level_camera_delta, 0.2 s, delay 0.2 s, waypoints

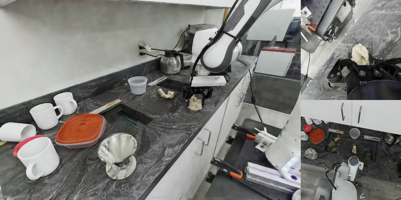R 211 391 624, -1 100 1, -100 -1 2, 70. Camera 402, -2 50 87, 100 4 0

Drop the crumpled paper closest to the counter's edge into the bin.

R395459467499484499460
